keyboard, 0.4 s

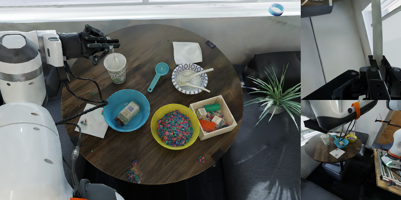R -114 520 471, 86 35 37, -29 -25 92, 9. Camera 796, 0 89 46, 100 0 0

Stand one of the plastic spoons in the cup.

> a14 f43 w2 l3 x9
